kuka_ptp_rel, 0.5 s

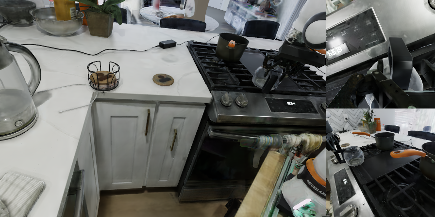R joints -14 -37 -24 -155 -25 129 47, 302 -261 115, 9 -18 -98, 92 38 1, 56. Camera 209 635 461, 45 -64 -62, -74 -66 14

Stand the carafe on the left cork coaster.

PTP_REL {A1 -0.12, A2 -0.03, A3 0.08, A4 0.00, A5 0.06, A6 -0.03, A7 -0.08}
GRIP(55.1)
